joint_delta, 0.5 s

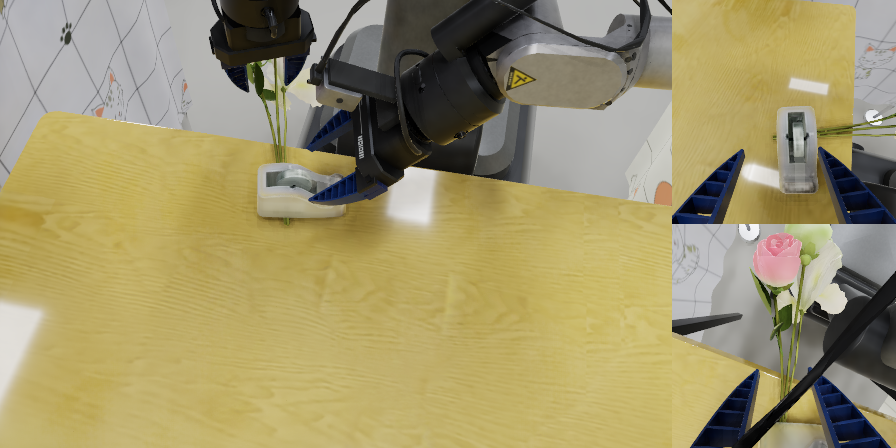R joints -8 -53 52 -145 -33 104 135, 79 -208 81, -16 -9 -98, -44 90 -2, 49. L joints -31 37 -72 -119 20 44 77, 216 -103 98, 20 -71 -68, -96 -27 0, 71. Camera 640 7 715, -50 -11 -86, -21 98 0

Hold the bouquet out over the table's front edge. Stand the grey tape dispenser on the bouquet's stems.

R438489507490431520541501 L462565516477567473513501
